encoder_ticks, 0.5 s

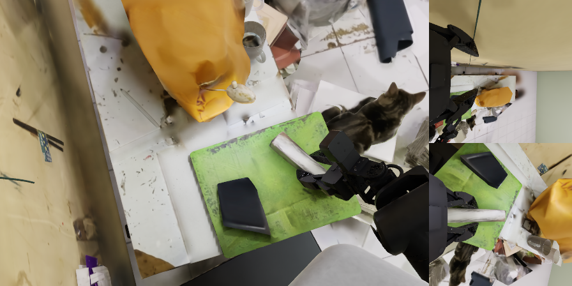R joints 30 -14 -1 -139 13 67 31, 298 -247 44, 49 19 -85, 37 -93 1, 40. L joints -1 161 17 -80 171 67 12, 485 228 660, 57 -9 -82, -16 -99 0, 92. Camera 212 38 1029, 23 -11 -97, -45 -89 0
2394,1883,2032,468,2197,2809,2405,40,2035,3877,2241,1143,3992,2806,2188,92

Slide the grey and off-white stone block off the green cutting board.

2309,1788,2048,491,2176,2837,2487,0,2035,3877,2241,1143,3992,2806,2188,92
